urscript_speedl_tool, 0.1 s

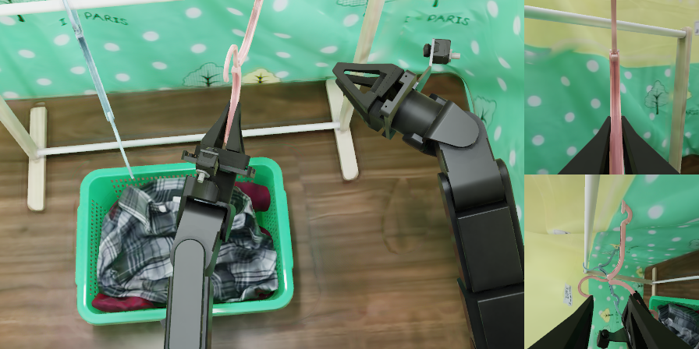R 108 742 457, -80 8 59, 21 97 15, 35. L -42 835 459, 24 -34 91, 97 0 -26, 10. Camera 1156, 0 92 39, 100 0 0

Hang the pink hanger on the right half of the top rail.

speedl(in_tool([0.000, 0.000, 0.000, 0.00, 0.00, 0.00]), a=5) # right
rq_move(163) # right
speedl(in_tool([-0.097, -0.006, 0.088, -0.02, -0.43, 0.02]), a=5) # left
rq_move(255) # left
